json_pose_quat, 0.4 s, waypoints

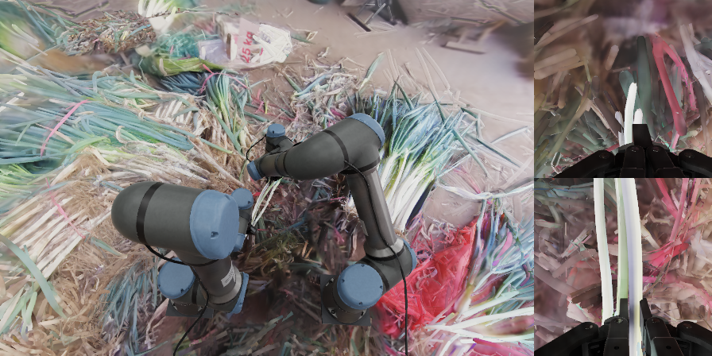R 538 18 105, -18 9 -98, 44 90 0, 11. L 253 121 155, 4 9 -100, 40 91 10, 1. Camera -196 -19 1244, 55 4 -83, 5 -100 -1
{"right": {"position": [0.538, 0.018, 0.105], "rotation": [0.098, -0.227, -0.969, -0.021], "gripper": 0.011}, "left": {"position": [0.253, 0.121, 0.155], "rotation": [0.008, 0.206, 0.977, 0.049], "gripper": 0.001}}

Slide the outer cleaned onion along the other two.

{"right": {"position": [0.527, 0.023, 0.104], "rotation": [0.099, -0.226, -0.969, -0.022], "gripper": 0.009}, "left": {"rotation": [0.009, 0.206, 0.977, 0.048], "gripper": 0.000}}
